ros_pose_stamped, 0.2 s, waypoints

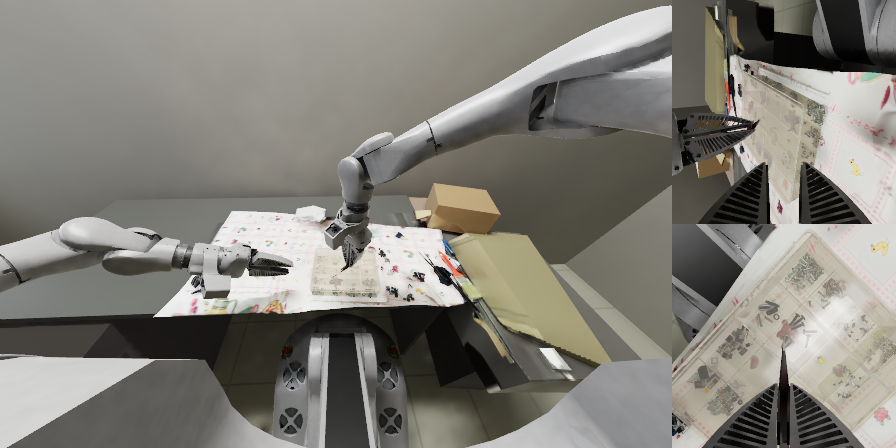R 282 -26 75, 0 0 -100, 74 67 0, 7. L 233 175 113, 26 -82 -52, -9 51 -85, 29. Base. Camera -108 26 596, 75 0 -66, 0 -100 1
right_pose: {position: {x: 0.2820, y: -0.0256, z: 0.0746}, orientation: {x: -0.406, y: -0.914, z: -0.001, w: 0.002}}
right_gripper: {position: 0.0074}
left_pose: {position: {x: 0.2334, y: 0.1747, z: 0.1133}, orientation: {x: -0.102, y: 0.865, z: -0.483, w: 0.091}}
left_gripper: {position: 0.0288}
base: {forward: 0.0000, left: 0.0000, turn_left: 0.000}

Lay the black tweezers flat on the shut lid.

right_pose: {position: {x: 0.2820, y: -0.0236, z: 0.0706}, orientation: {x: -0.407, y: -0.913, z: -0.002, w: -0.002}}
right_gripper: {position: 0.0043}
left_pose: {position: {x: 0.2339, y: 0.1754, z: 0.1139}, orientation: {x: -0.102, y: 0.865, z: -0.483, w: 0.092}}
left_gripper: {position: 0.0297}
base: {forward: -0.0004, left: -0.0001, turn_left: 0.001}
